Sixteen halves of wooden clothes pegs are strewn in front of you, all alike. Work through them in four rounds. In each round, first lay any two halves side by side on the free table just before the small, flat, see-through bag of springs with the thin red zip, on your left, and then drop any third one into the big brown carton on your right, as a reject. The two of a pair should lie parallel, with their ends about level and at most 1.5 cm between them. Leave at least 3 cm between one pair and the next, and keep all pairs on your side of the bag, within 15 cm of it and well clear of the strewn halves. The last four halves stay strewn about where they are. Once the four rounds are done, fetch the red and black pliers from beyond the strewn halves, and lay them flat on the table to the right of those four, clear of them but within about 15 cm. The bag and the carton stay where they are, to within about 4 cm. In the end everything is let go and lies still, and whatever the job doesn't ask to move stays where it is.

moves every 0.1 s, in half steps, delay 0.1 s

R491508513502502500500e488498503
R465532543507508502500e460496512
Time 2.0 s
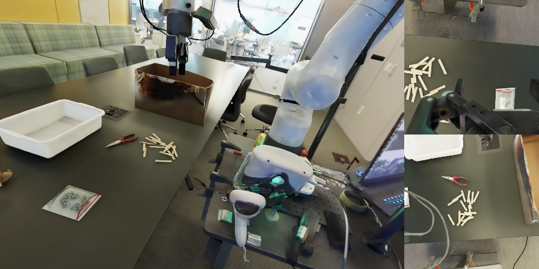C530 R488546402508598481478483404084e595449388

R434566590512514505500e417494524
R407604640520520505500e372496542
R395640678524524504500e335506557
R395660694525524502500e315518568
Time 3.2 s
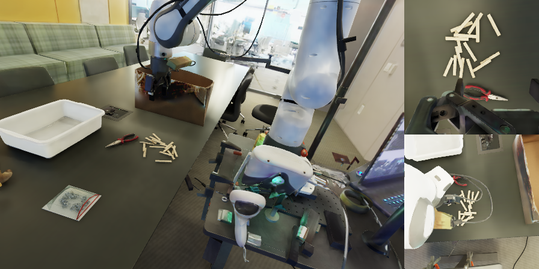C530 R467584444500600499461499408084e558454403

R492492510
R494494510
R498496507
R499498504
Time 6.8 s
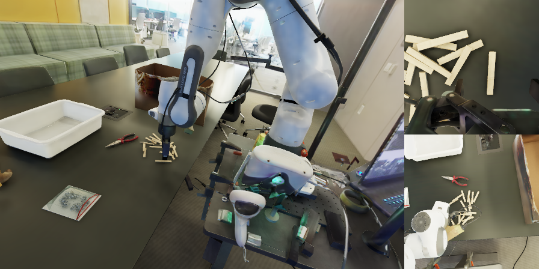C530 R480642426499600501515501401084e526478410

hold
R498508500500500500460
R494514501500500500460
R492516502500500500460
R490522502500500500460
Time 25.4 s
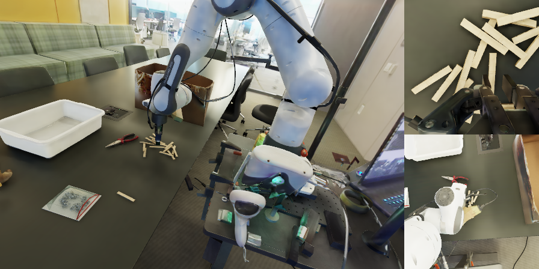C530 R468645452499600500515500401021e524486422

R496524501
R496520501
R496518501
R496518501
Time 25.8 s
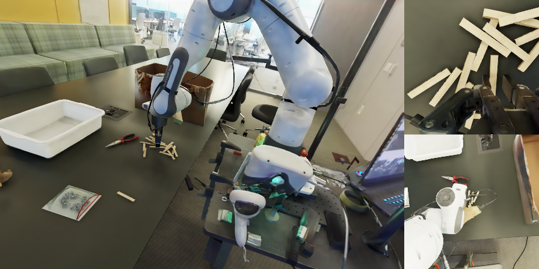C530 R468648452499600500515500401021e523488423

R498514500
R498514500
R498510500
R498508500
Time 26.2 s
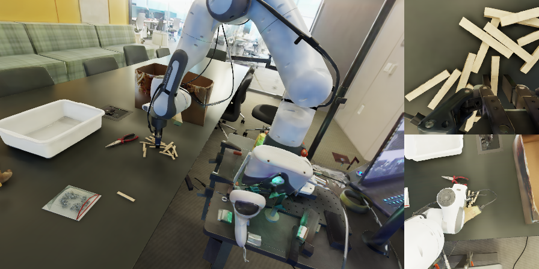C530 R468650452499600500515500401021e522490423

R498506500
R498506500
R498504500
R498504500
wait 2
R500504498
R500506498
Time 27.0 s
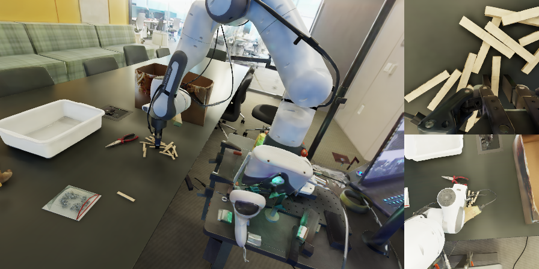C530 R468650452499600500515501401021e522490423

R500506500
R500504500
R500502500500502500480
R500502500500502500480
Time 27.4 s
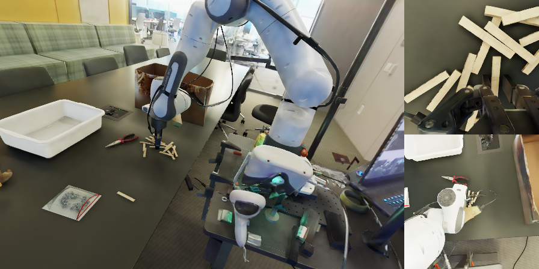C530 R468651452499600500515501401019e522491423

R500502500500502500483
R501502498500502500491
R501492498500502500492
R501482498500502500492
R501466498
R501452498
R501440498
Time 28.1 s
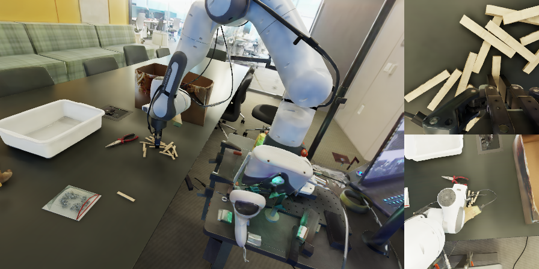C530 R467650453499600501515501401009e522490423

R505434497
R513436493
R518442489
R522454488
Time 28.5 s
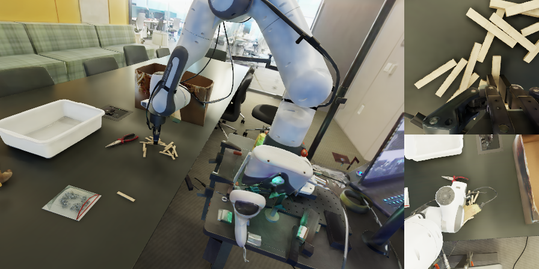C530 R465645454497600502515502401009e523487423

R522464488
R522472488497500495492
R522476488
R520478489
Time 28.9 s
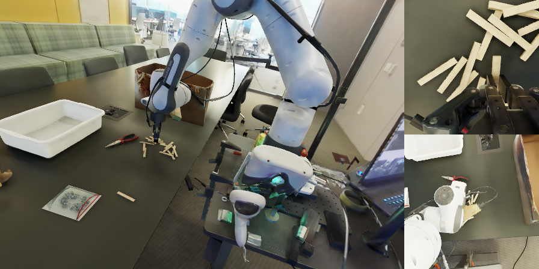C530 R465643454497600502515502401009e525485422

R518476489
R515478492
R511482493
R507490496
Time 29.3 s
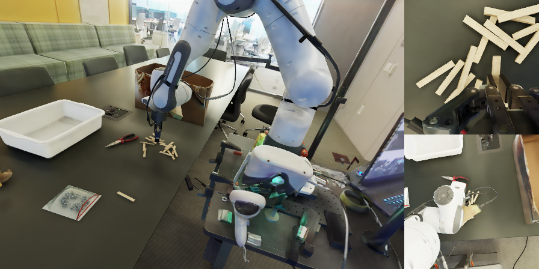C530 R467641453499600501515501401009e526484421

R503498497
hold
R498506500
R496506501
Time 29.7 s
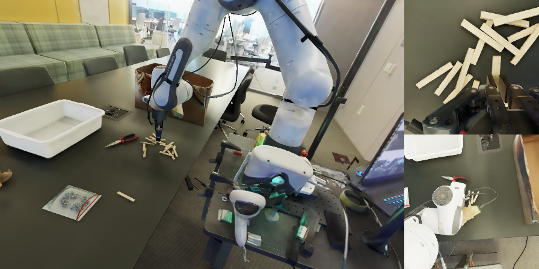C530 R468640452499600500515500401009e527482421

R497504503
R497504503
R497504503
R497504503
R495504503
R494504501
R494504501
R495504503
R497504503
R497504503
R499504502
hold
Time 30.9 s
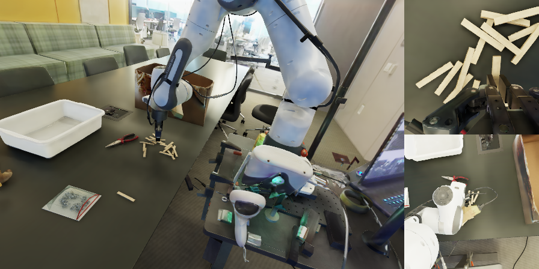C530 R468640452499600500515500401009e527482421

hold
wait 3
R498488490502502500492
R498478482502504500492
R492474452502510500492
